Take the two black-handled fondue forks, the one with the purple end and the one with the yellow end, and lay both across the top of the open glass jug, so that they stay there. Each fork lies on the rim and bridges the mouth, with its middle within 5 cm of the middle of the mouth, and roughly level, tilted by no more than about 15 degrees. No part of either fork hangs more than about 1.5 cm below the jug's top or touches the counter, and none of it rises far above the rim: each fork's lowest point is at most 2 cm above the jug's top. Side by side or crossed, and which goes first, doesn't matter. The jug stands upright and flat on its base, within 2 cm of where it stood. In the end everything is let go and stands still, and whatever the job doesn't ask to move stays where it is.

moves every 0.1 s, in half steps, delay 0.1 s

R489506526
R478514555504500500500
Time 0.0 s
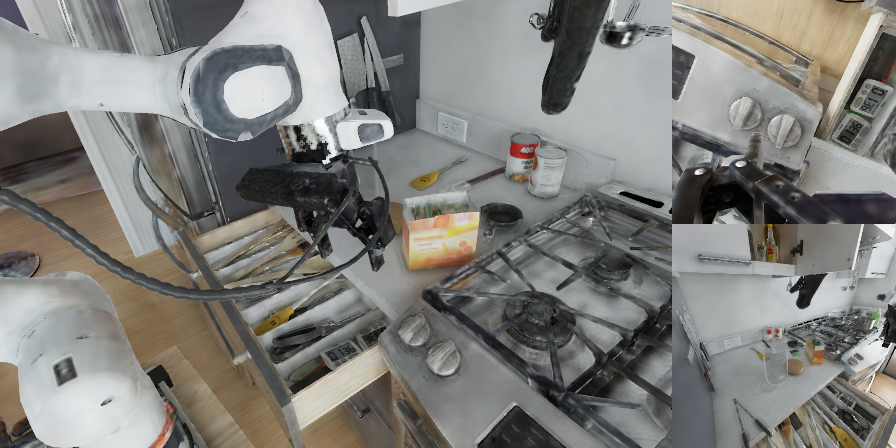C534 R504598365516598491421518559086e391520310

R477514559
R469520573506502502500
R467522581508502502500
R464524592510504502500
R471520575508504500500
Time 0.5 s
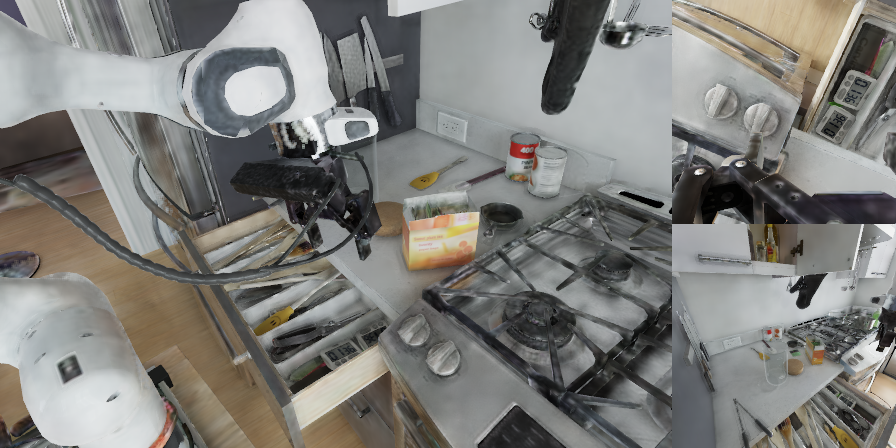C534 R499601376515599493421517558086e393519311

R471520577508504500500
R469522581508504500500
R464524592510504502500
R471520575508504502500
R469522575508504502500
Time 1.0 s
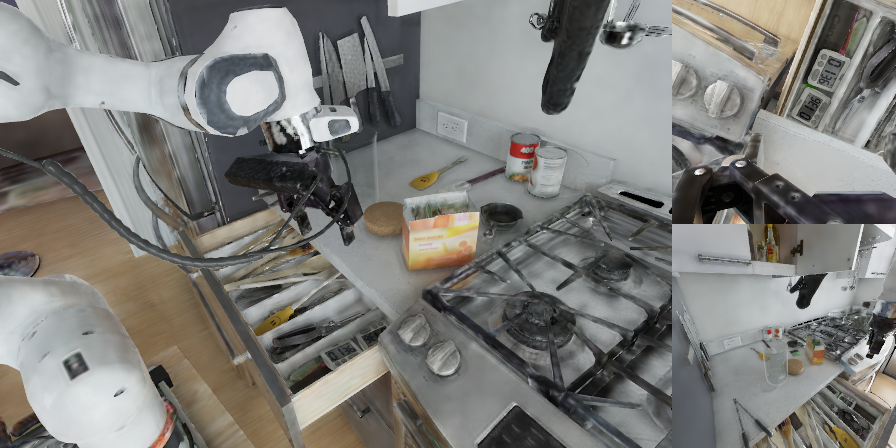C534 R493604390516599496421515559086e396518313

R469520579508504502500
R466522592510504502500
R471516577508502502500
R471516579508502502500
R472516585508504502500
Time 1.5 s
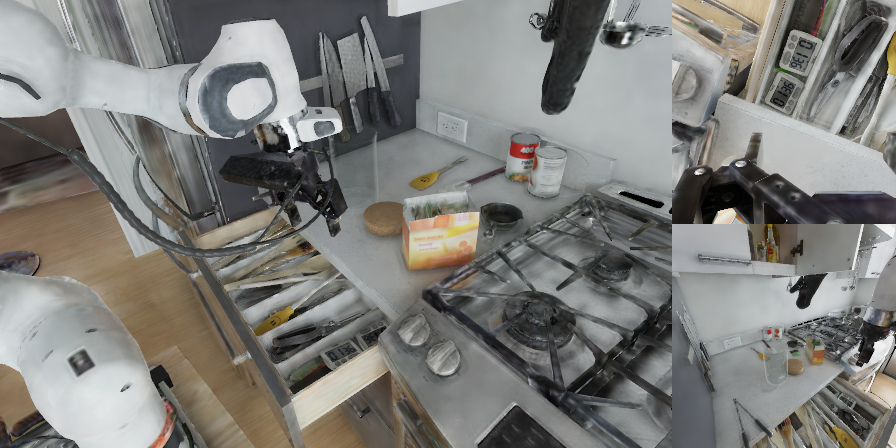C534 R488609402516599499421513560086e399516317

R468516595510504504500
R473514581508504504500
R472514583508504504500
R472516587508504504500
R466516598508504504500
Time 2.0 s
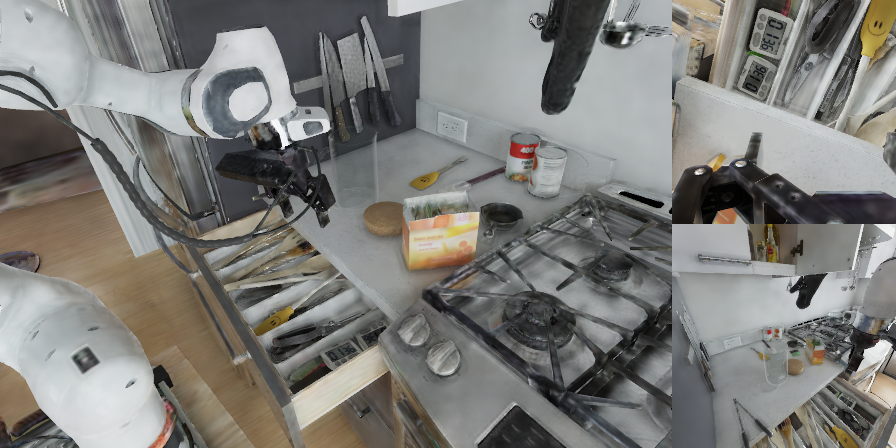C534 R482612415515599503421511560086e403514322

R471514581506504504500
R470516585506504504500
R470516589508504504500
R466518598508504504500
R471514581508504504500
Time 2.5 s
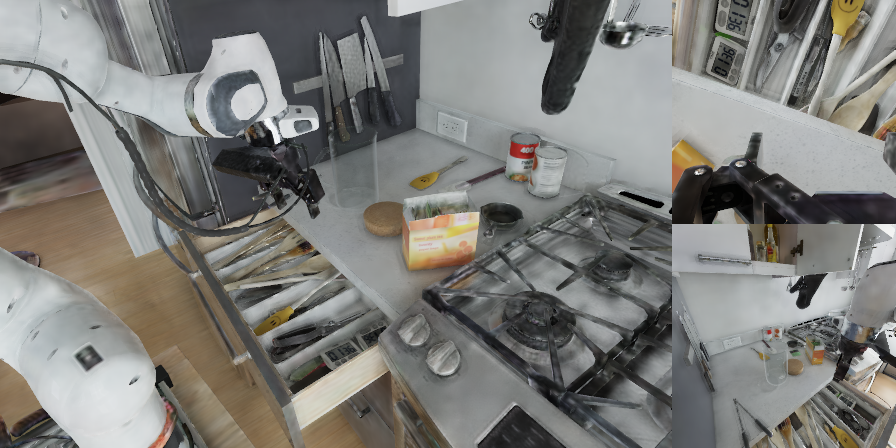C534 R477615429515599506421509561086e408513328

R470516583508504504500
R468518587508504504500
R464518598508504504500
R470516583506504504500
R470516585506504504500
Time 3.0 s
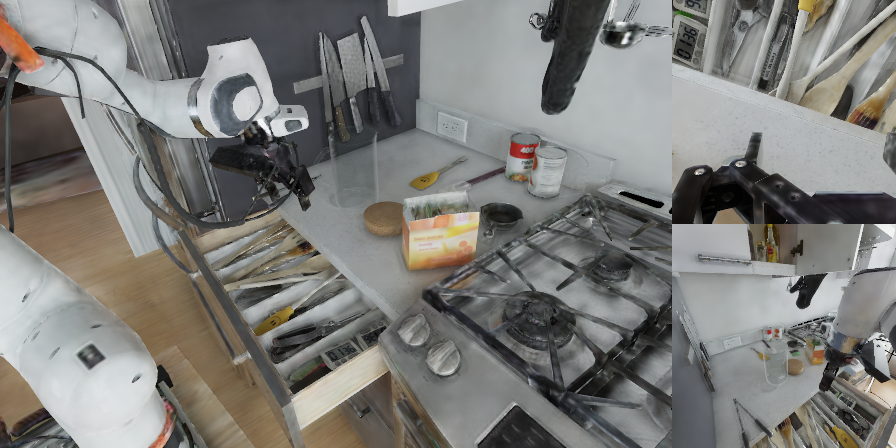C534 R471619443515598509421506561086e413512336

R472518589506504504500
R468520597508502504500
R475516581506502502500
R476518583506502502500
R478518585506502500500
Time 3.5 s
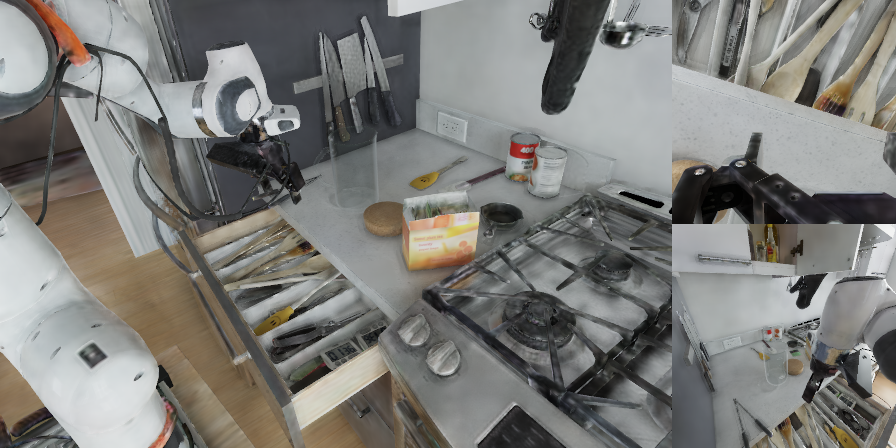C534 R464622457513598513422502562086e418513345

R474520595506502500500
R479516581
R478520585
R480520589
R476522599
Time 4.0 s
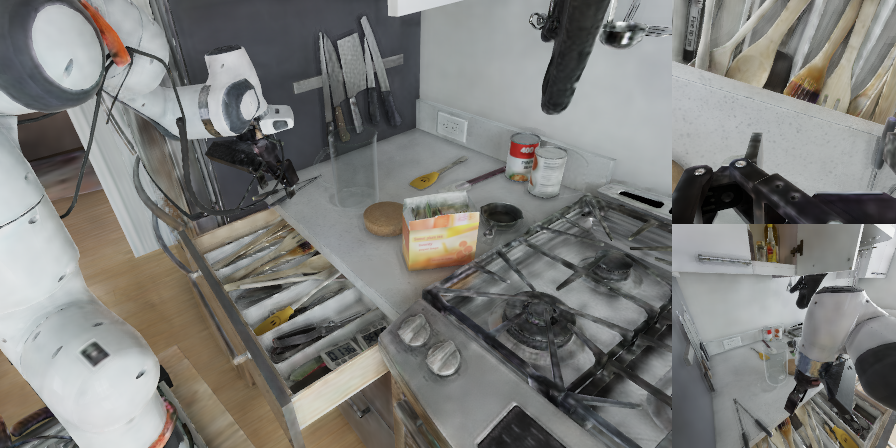C534 R459625470512598515422500562086e424515354

R482520583
R482522587
R484522585
R486520583
R485520577
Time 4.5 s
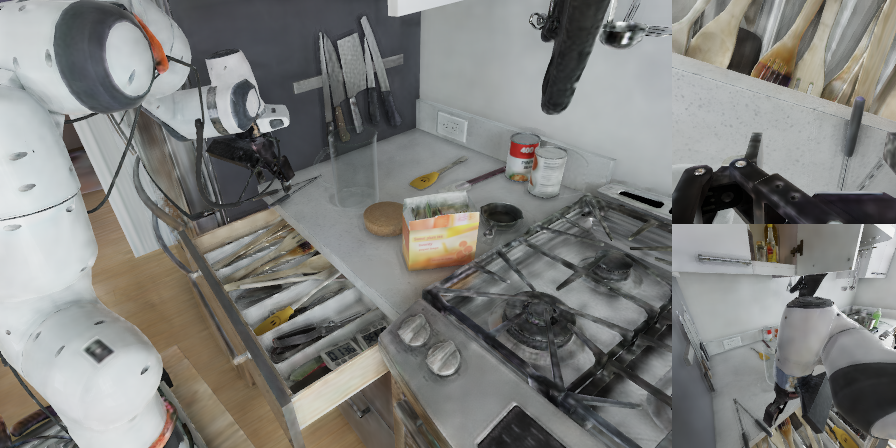C534 R455629484513598516421500562086e429519365

R490516556
R496512546
R500510538
R501506532
R501506528
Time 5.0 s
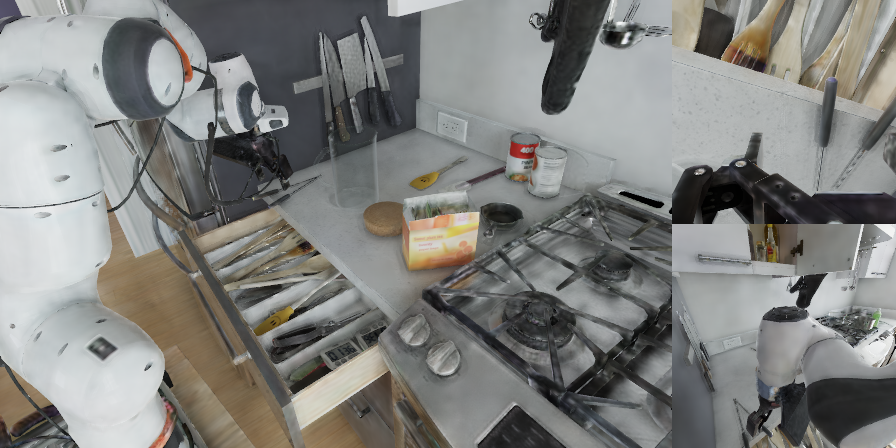C534 R453633494512598517421498562086e433524373

R501506524
R503504522
R503504522
R503504520
R505504514
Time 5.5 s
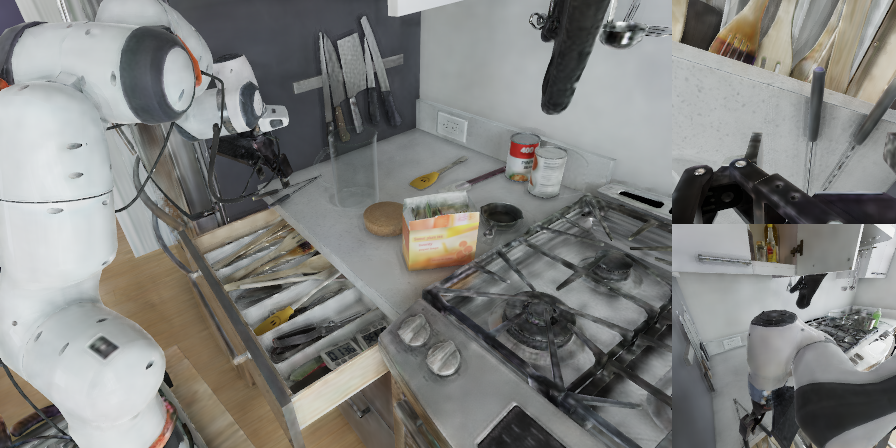C534 R452634498511598517421498562086e434526376

R506502510
R506500504
R506498502
R506496500498504496500
R506496500498504496500
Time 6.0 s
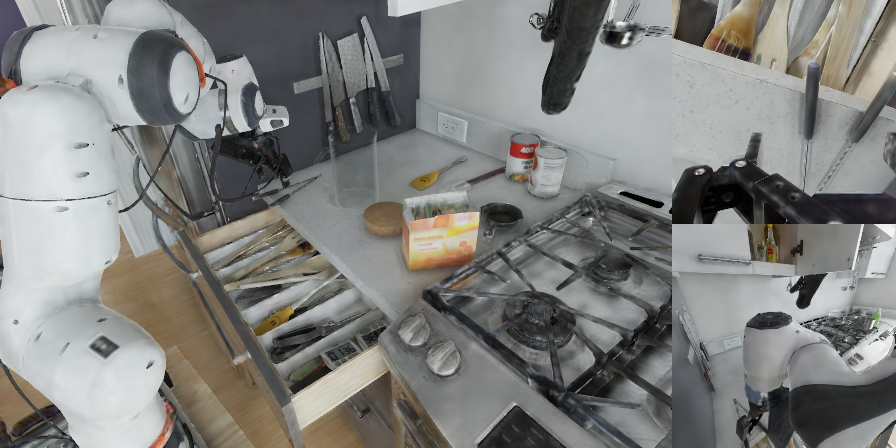C534 R452634499511598517422498562086e435527378

R504498500
hold
hold
hold
hold
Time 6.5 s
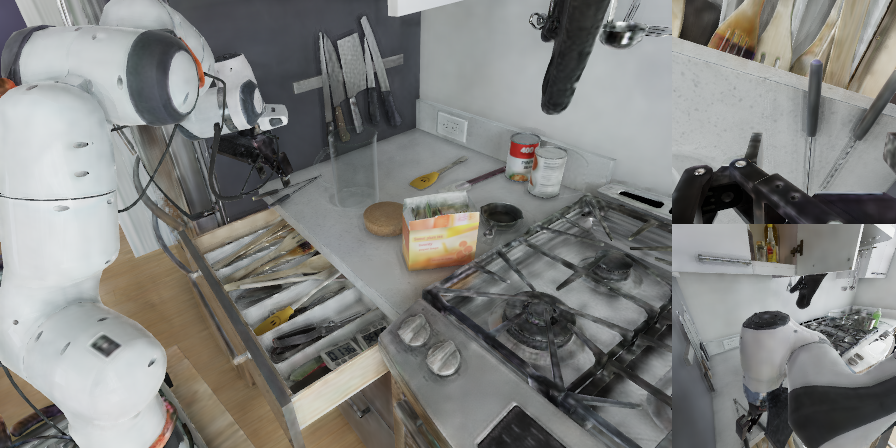C534 R453634499513598516422500563086e434528378

hold
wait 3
R504520506500498500460
R506538510500496500460
R509548514500496500460
R507550518502496502464
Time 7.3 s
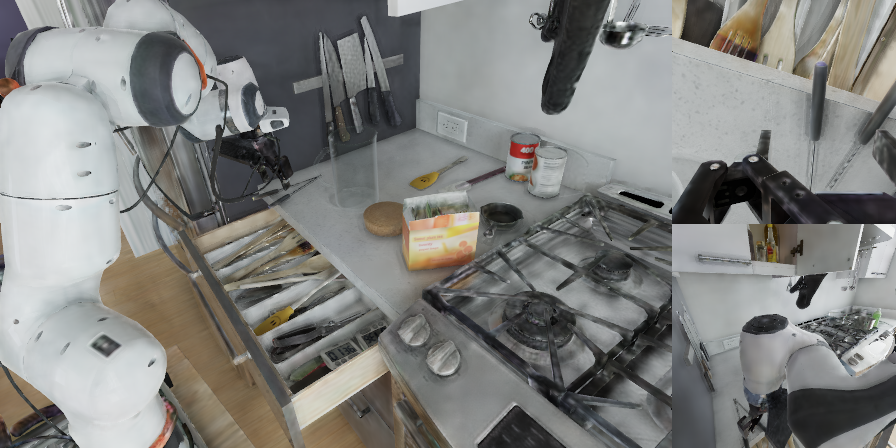C534 R453637499513598515422501563070e435528379

R505540522504496502474
R503532522504498502482
R503524520504498500491
R503520518
R503518516506498500500
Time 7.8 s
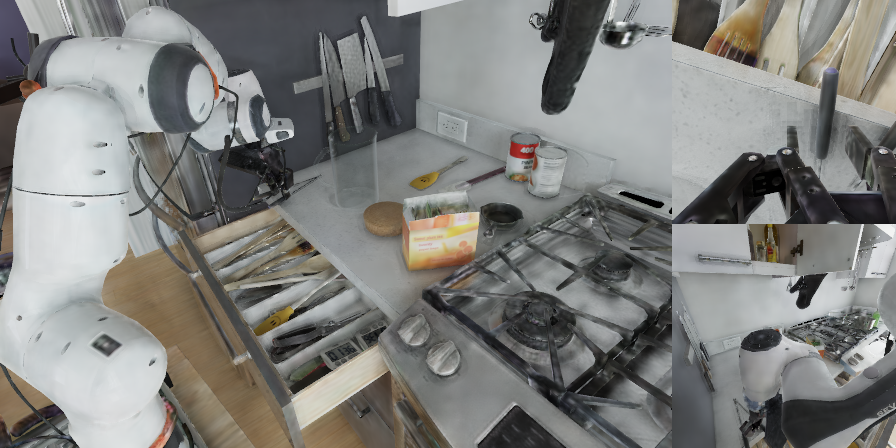C534 R454644500513598513422502562039e437532383

R503518516506498500500
R503518514506498500500
R501514514
R501508512506500502500
R499504512506500502500
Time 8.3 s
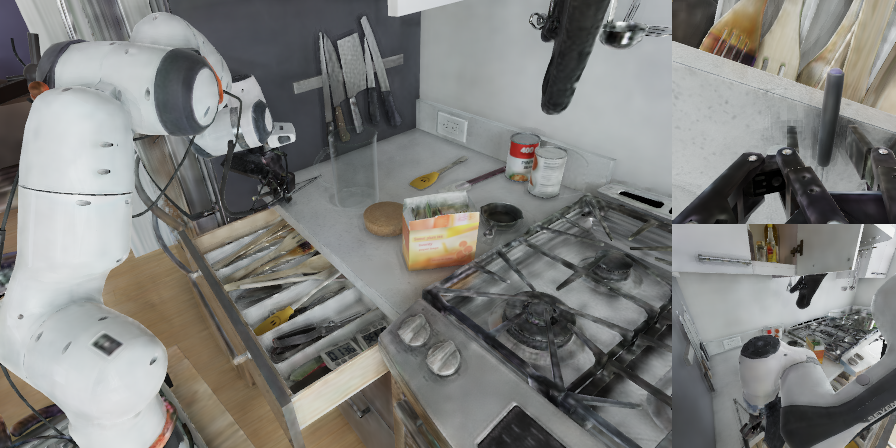C534 R455647501513598513421502561039e438533384

R498500510
R498500510
R498500510
R498502506
hold
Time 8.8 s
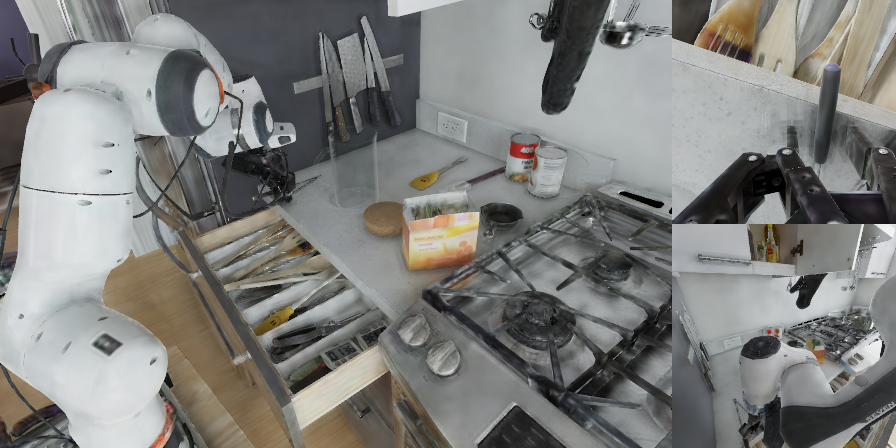C534 R455647502513598515421501561039e438534385

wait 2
R500500496
R500500496
R500500496
R498500496
R498498496
R498498496
R500498498
R500496498
R500496498500500500461
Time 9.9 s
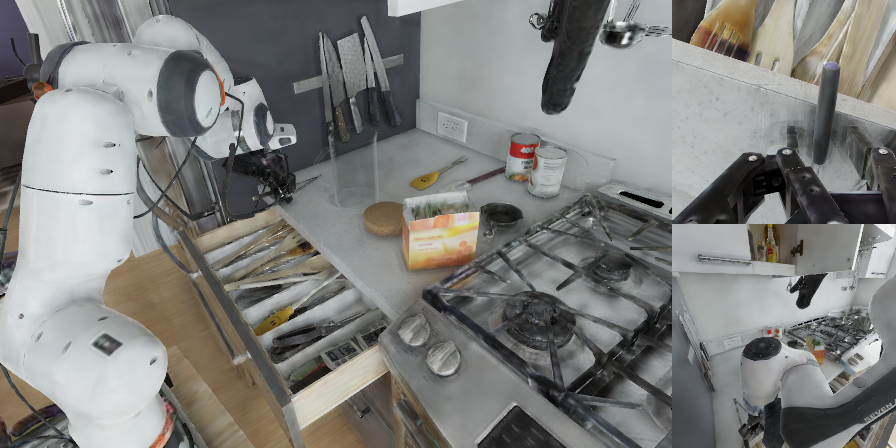C534 R455648503513598516421500561039e438534385

R500496498500500500461
R500496498500500500463
R498498498500500500473
R498498496500500500482
R498500496500500500489
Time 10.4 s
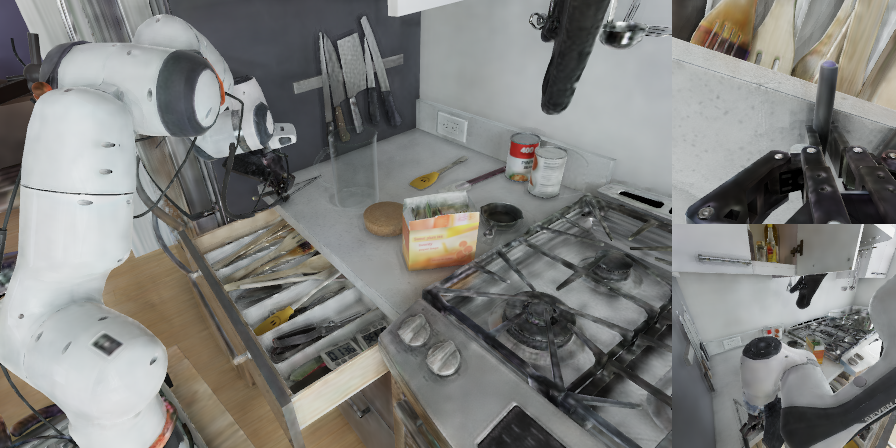C534 R455648503513598516421500561011e438534385

R498500496500500500489
R498500496500500500489
R500498498
R500498498
hold
hold
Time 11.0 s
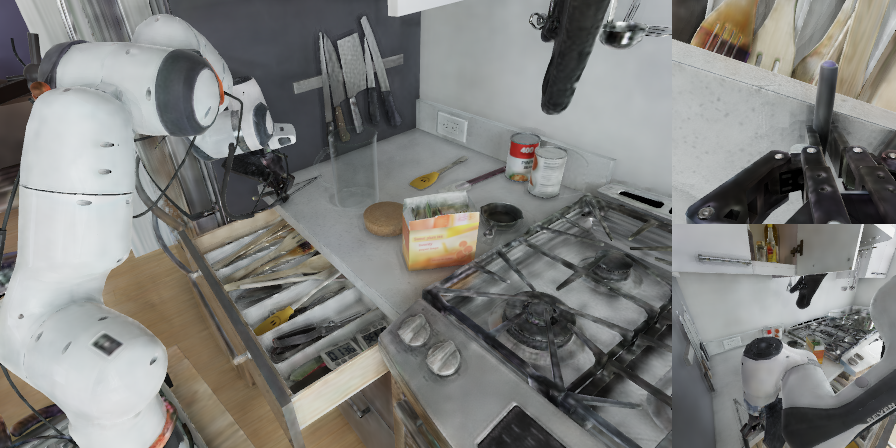C534 R455648502513598516421500561011e438533384

R506480496
R514462491
R523424483
R533396473
R538372462
R538360456494496500490
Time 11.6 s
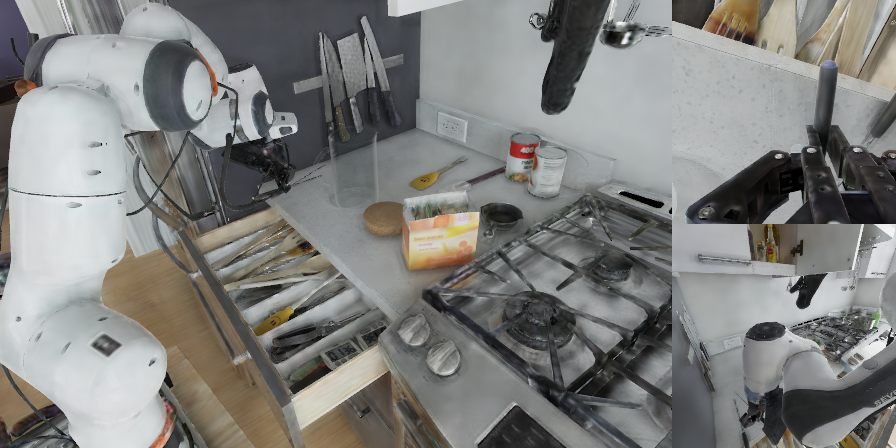C534 R458638502513597518422498563011e436530380

R536358454494494500490
R532360457494494500490
R532362461494494502490
R533364465494494502490
R537364468492494502490
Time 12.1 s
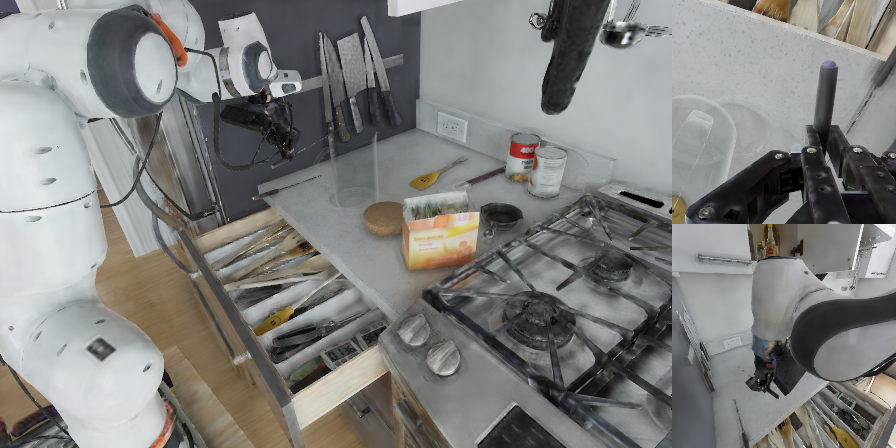C534 R465611495514597518423499564011e432522369

R539364470492494502490
R559380469494496504490
R581396468494496504490
R597438470494496504490
R603474474494496504490
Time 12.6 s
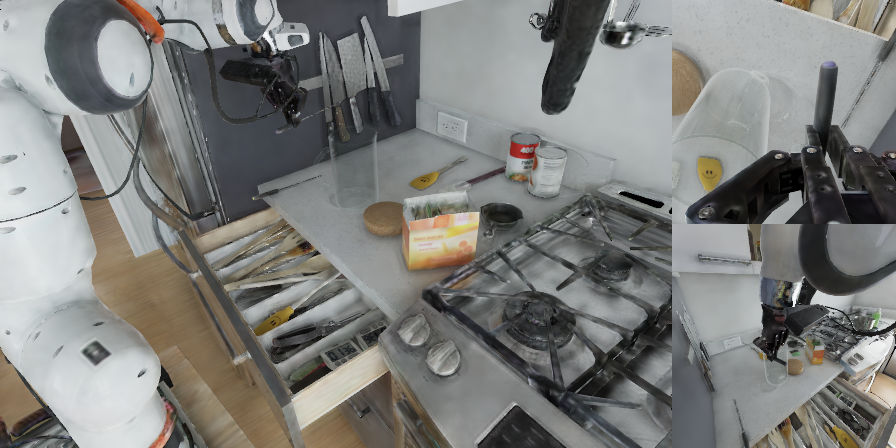C534 R475587488514598517424500565011e430518362

R599500478494494504490
R593514484494494504490
R584518490494494506490
R574516495494494506490
R564514499496494506490
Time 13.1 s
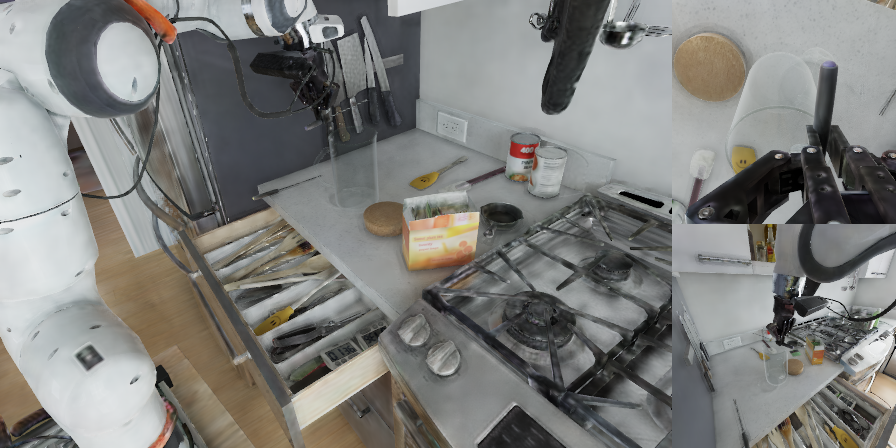C534 R492586482514598515424500565011e434519362

R548510504496494504490
R540508504496494504490
R534506507496494504490
R532504507496494504490
R532504505496494504490
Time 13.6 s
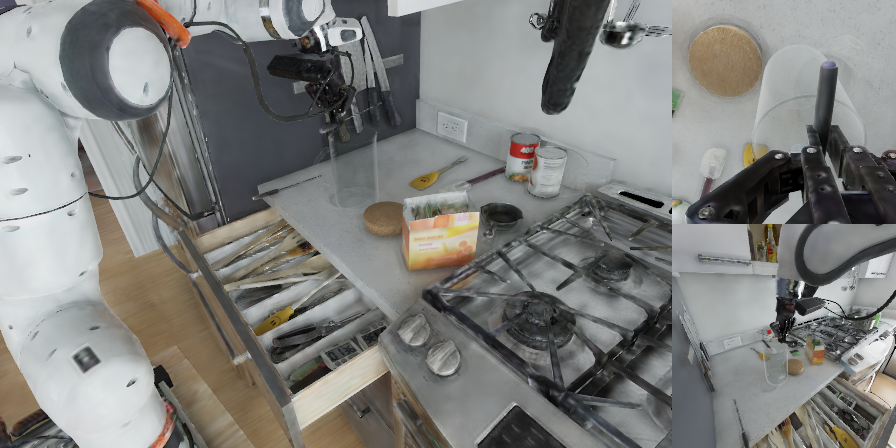C534 R499588480513598515425500566011e437520363

R532506505496494504490
R530506503496494504490
R530506503496494504490
R526506505496494504490
R520504507496494504490
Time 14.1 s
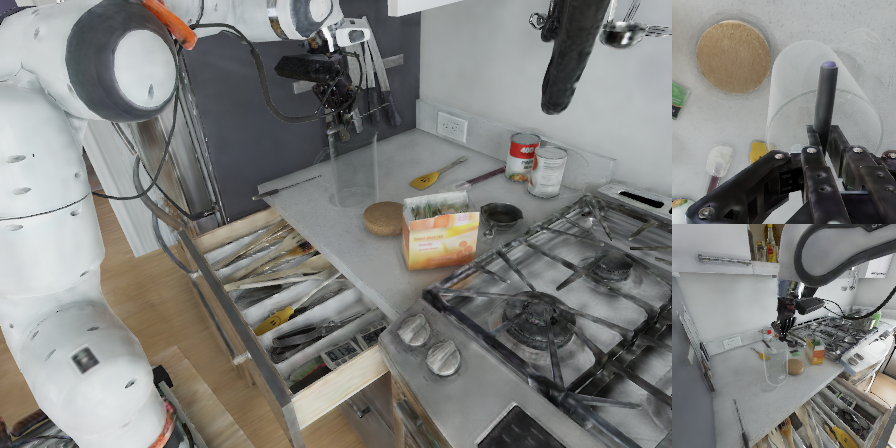C534 R503589479514598515425501566011e438521363

R516504507496494504490
R512504507496492504490
R512502507496492504490
R512502507496494504490
R512500509
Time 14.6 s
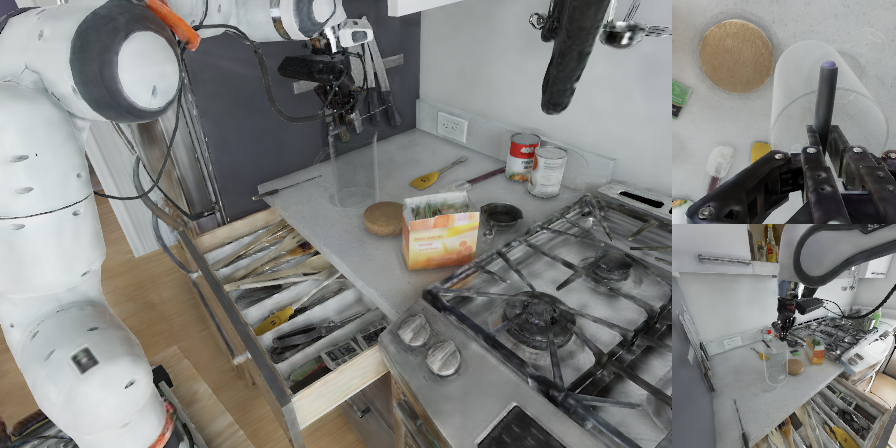C534 R504589479513598514424501565011e439521364

R508498510
R504496508
R498496506
R496496502
R496498498
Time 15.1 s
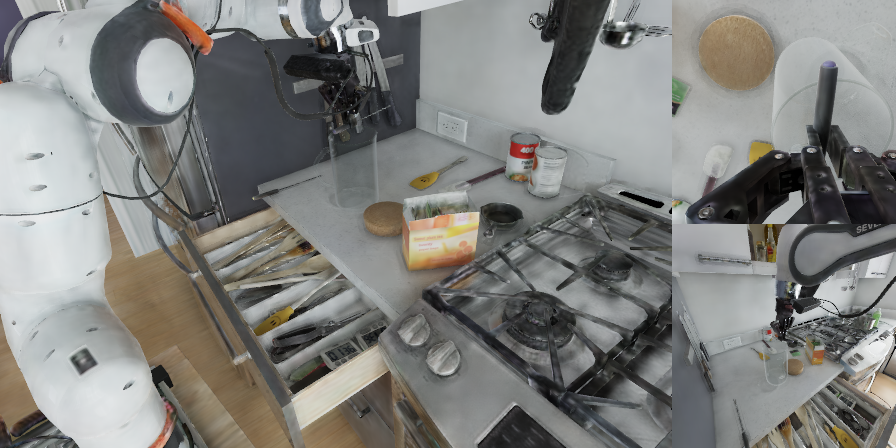C534 R506589480511598513423500563011e441523366

R498498496
R500500496
R500500494
R500500496
R498500496
R498500496
R498500496
R498500496
R500514494
R500524494
R502530494
R504530496
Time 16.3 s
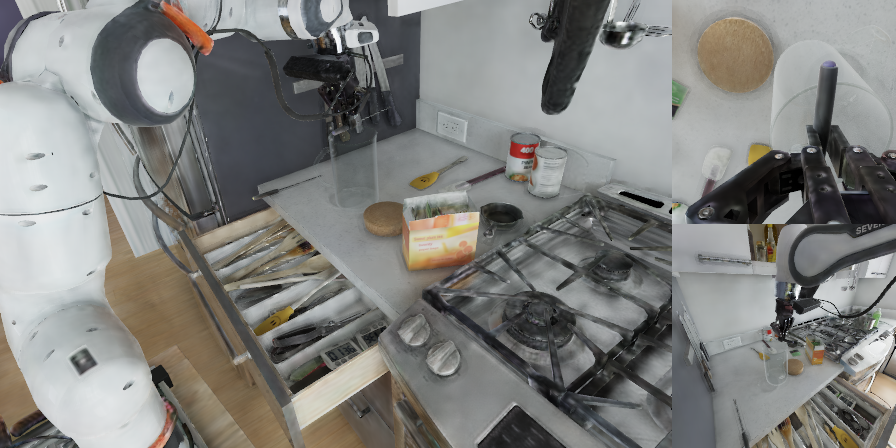C534 R505591480510599513423500563011e441523366

R506522500
R506520504506500496490
R506518504506500496490
R506520504506500496490
R506520502
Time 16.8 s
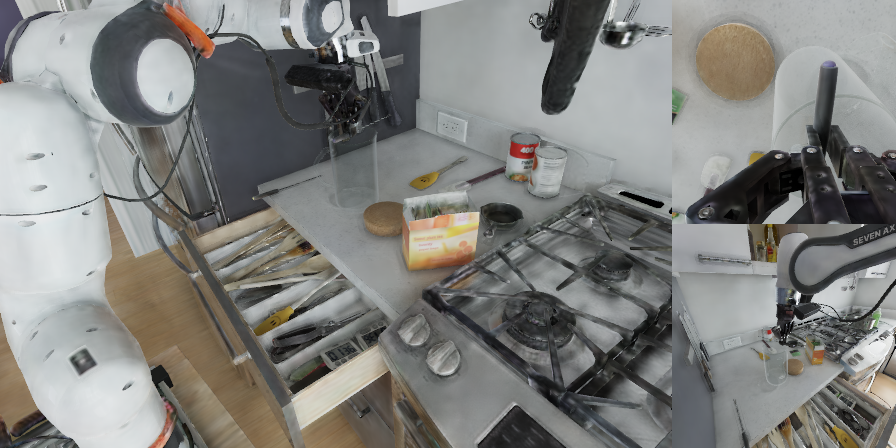C534 R505595479510599512423500563011e441523366

R506514502
R506508502
R506504502
R504500504
R504500502
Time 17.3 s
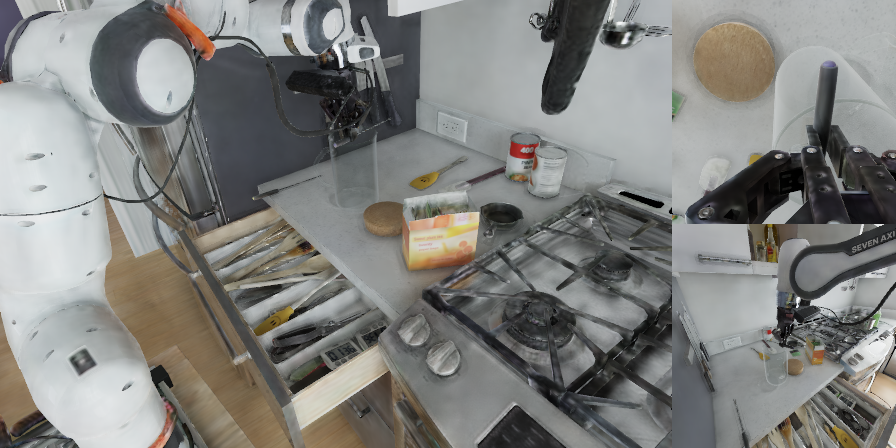C534 R506597479511599513423500563011e441523366

hold
hold
hold
hold
hold
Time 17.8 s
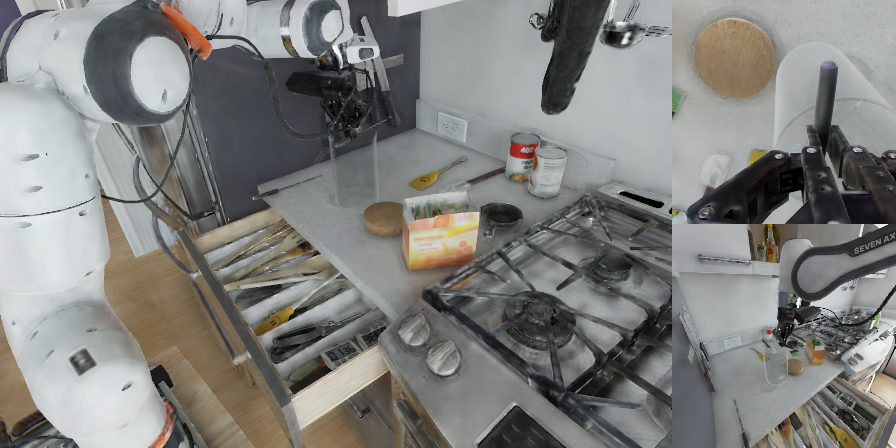C534 R506597479512598514423500564011e441522365

hold
hold
R500500502500500500516
R500500502500500500516
R500500502500500500516
R500500502500500500508
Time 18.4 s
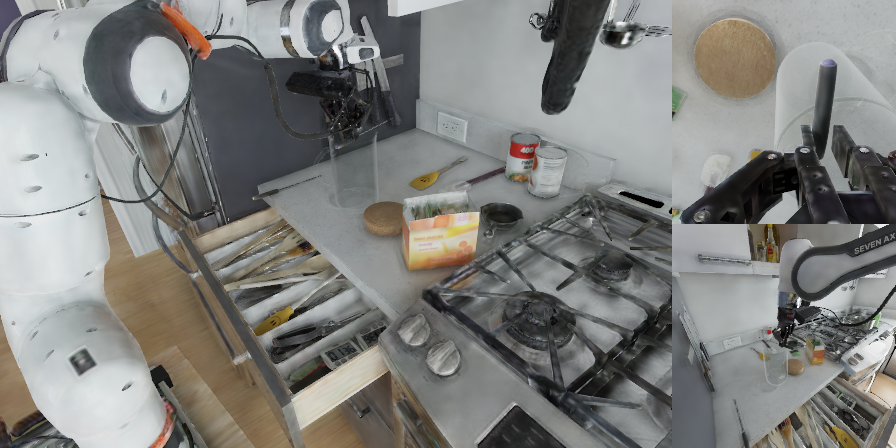C534 R506597479512598514423500564022e441522365

hold
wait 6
R500472502
R500442502
R472432505
R442434504
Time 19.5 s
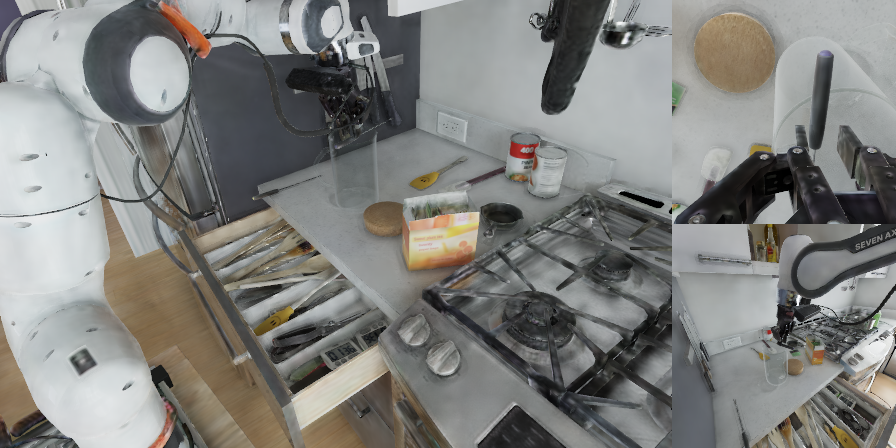C534 R506594480513598516423500564027e440522365

R428448505496504502500
R412476506496510504500
R408500506496514504500
R404518504494518504500
R426522497494516502500
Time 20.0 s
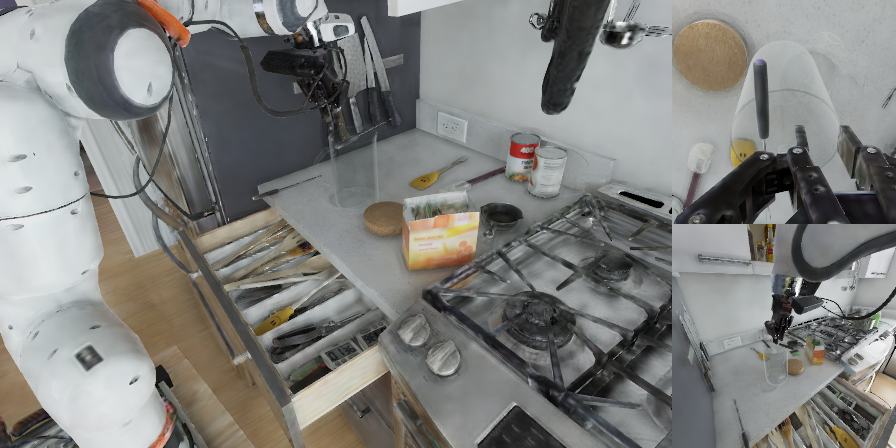C534 R493586484513598517424499565027e436520364

R428524495494516500510
R428524495496518498510
R420524499498520496507
R436518499498516494500
R436524501498516492508
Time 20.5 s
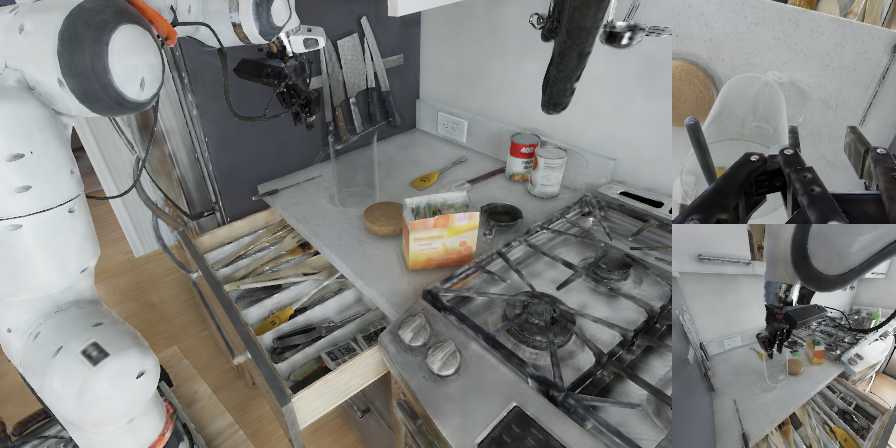C534 R477591487511598514430497571036e432519364

R438532505500516492509
R432540509500518492508
R446534506500516494500
R452542512500516494508
R459552518500518494508
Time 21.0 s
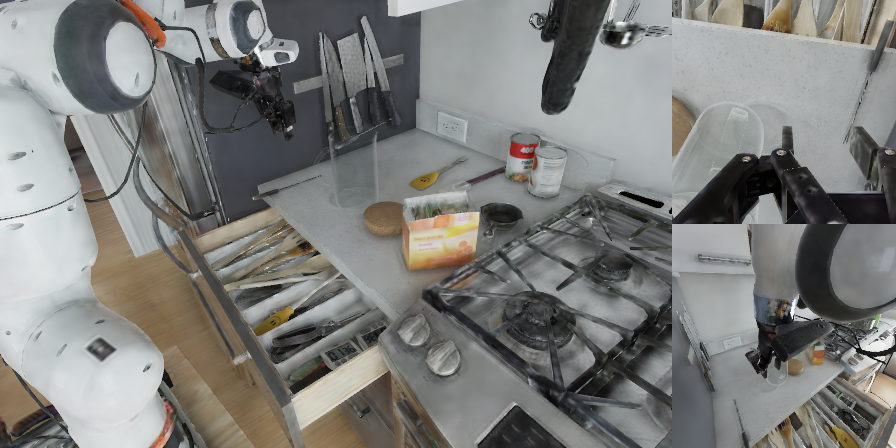C534 R464597489513598513435498576045e429519364

R457566526500518494508
R467558525500514494500
R471568531500514496500
R479574535500516496500
R482582539500518496500
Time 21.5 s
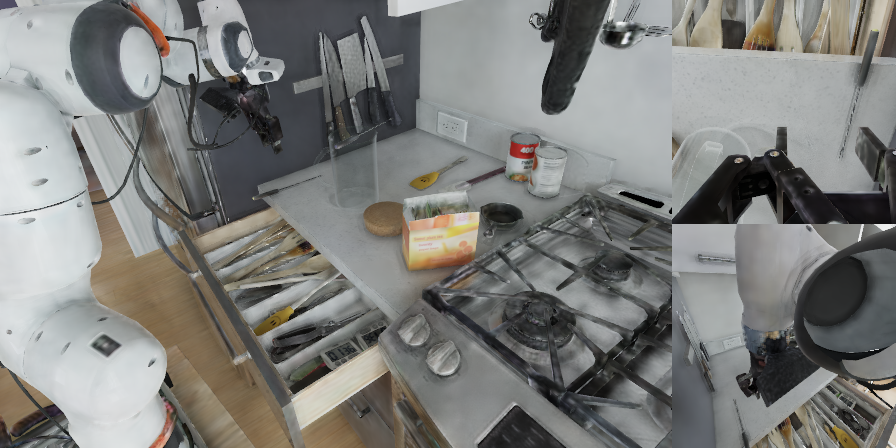C534 R456607493515598512442499581053e429521368

R485570535500514496500
R486572537500510496500
R488568539500506496500
R490564540500506496500
R492560538
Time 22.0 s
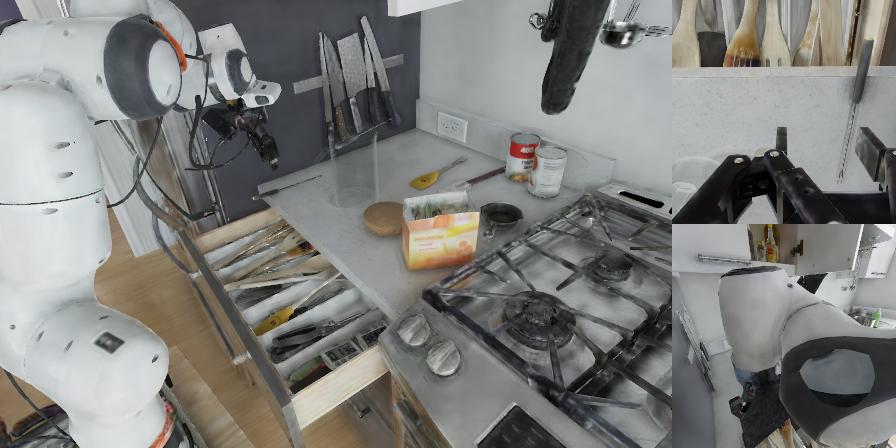C534 R452620498516598511446499584053e431525375

R495544534
R499536532
R501528530
R501524528
R501522526
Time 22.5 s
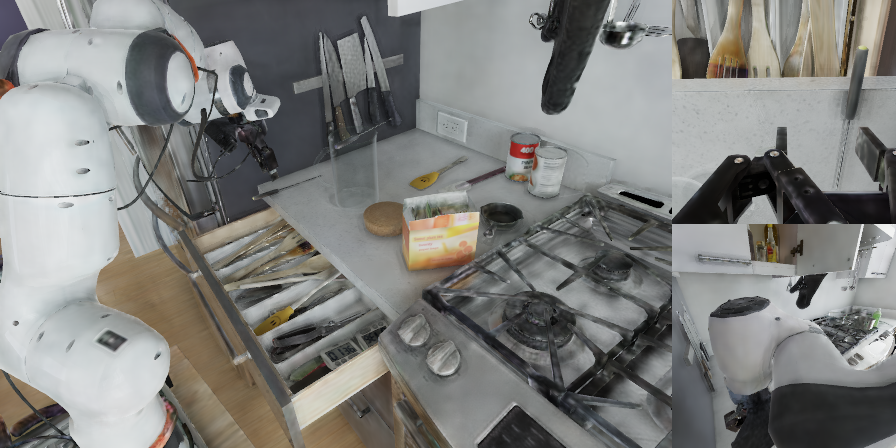C534 R449629501516598510447500585053e432528380

R503522524
R503520522
R503520522
R503520522
R505516520
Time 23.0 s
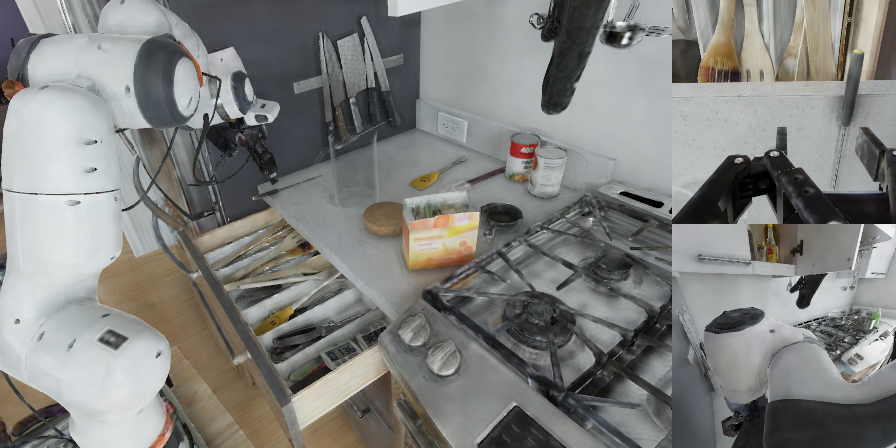C534 R448632503516598510447500585053e433530382

R507510518
R507506516
R509504514
R507502512
R507502512
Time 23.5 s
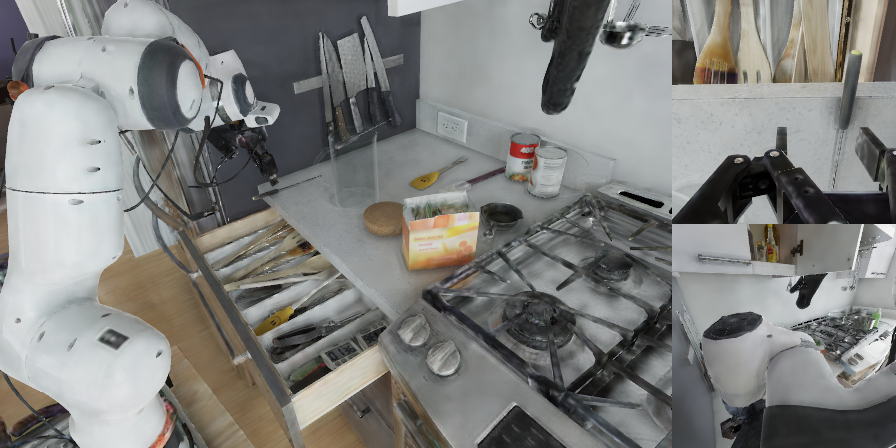C534 R448633504516598511447500585053e433531383

R504504510
R502504508
R502502504
hold
hold
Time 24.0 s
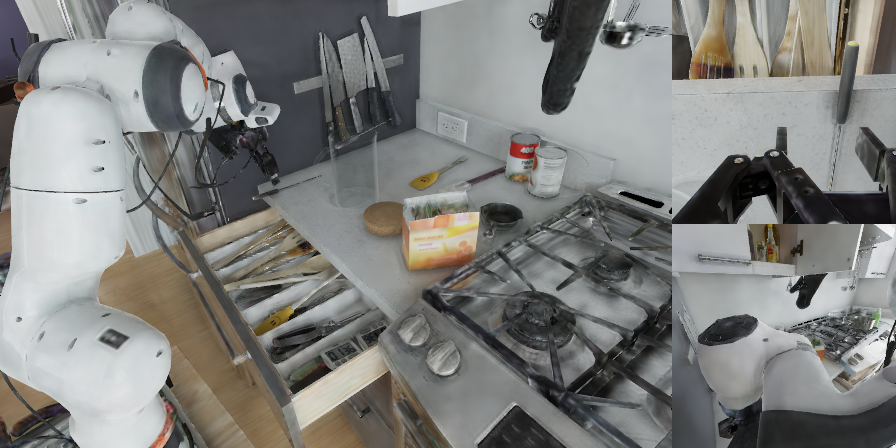C534 R449634506518598511448500585053e433532385

R500498496
R500498494
R500498494
R500498494
R500498494
R500498494
R500498496
R500498496
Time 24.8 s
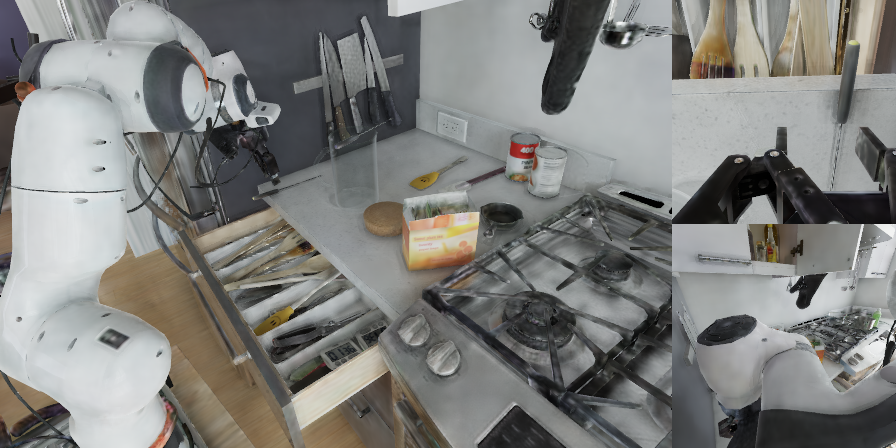C534 R449634506518598511448500585053e433533385

R498498498
R490518504500496500500
R484534511
R481548515500494500500
R479554519
R485546521
R493540524506498502500
R501532524506498502500
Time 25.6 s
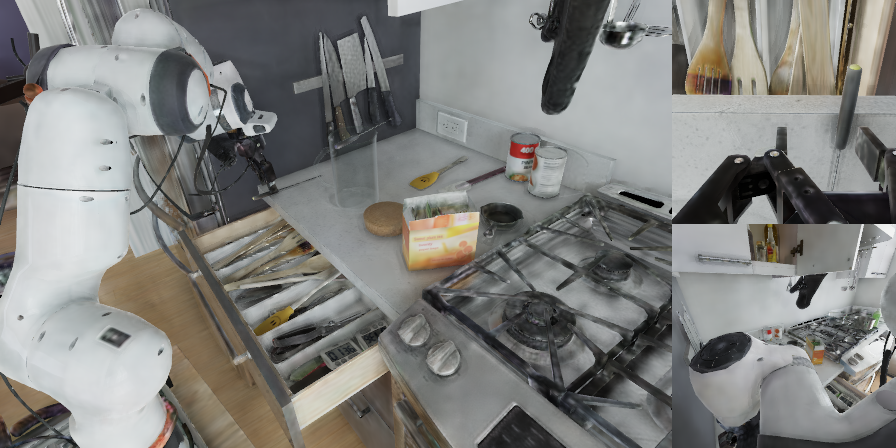C534 R446640505518598508446503584053e433535387

R505530524506498502500
R507528522506500502500
R507528522506500500500
R507530522506500500500
R507528522506500500500
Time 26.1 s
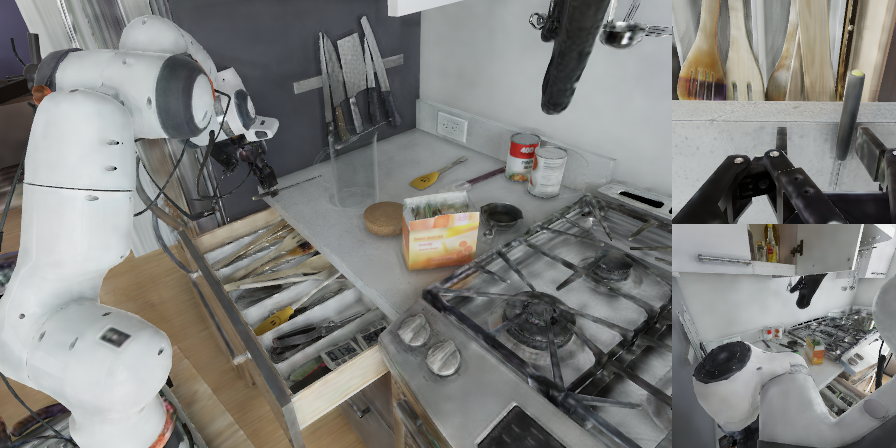C534 R446644506518598508446503584053e434536389

R505522520506500502500
R503516520506500502500
R503512518506500500500
R501512518506500500500
R501512518506500500500
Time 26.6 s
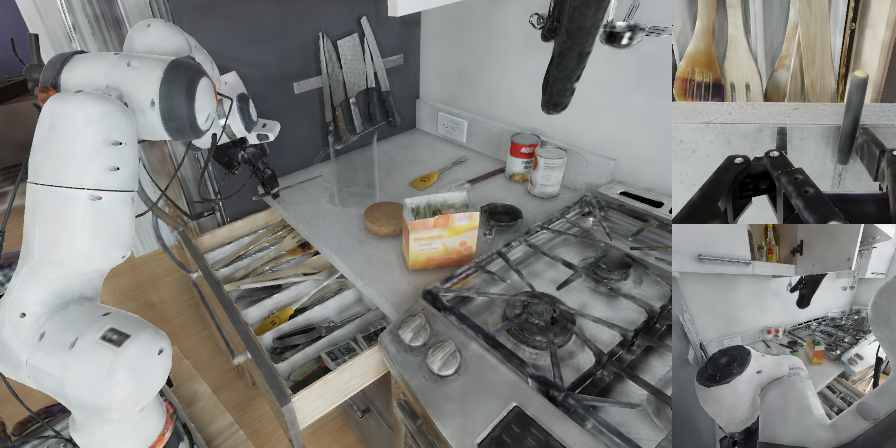C534 R446646507518598509446502584053e434537390

R501510514
R500508510
R502502506
hold
hold
